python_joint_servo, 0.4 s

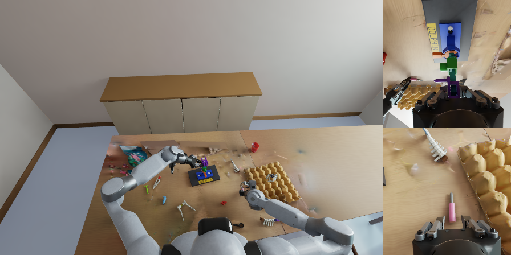R joints -19 19 -45 116 110 -18 49, 437 -304 15, 48 -5 -88, -11 -99 0, 34. L joints -24 -51 68 -80 119 -23 -39, 574 -23 179, 15 -70 -70, 98 21 0, 22. Camera -54 53 1290, 66 -1 -75, -4 -100 -2
right.servo_j([-0.336, 0.330, -0.781, 2.026, 1.925, -0.322, 0.858])
right.gripper.move(0.034)
left.servo_j([-0.412, -0.896, 1.185, -1.396, 2.072, -0.407, -0.686])
left.gripper.move(0.022)

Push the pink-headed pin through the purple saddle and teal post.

right.servo_j([-0.334, 0.346, -0.783, 2.007, 1.927, -0.330, 0.857])
right.gripper.move(0.000)
left.gripper.move(0.000)
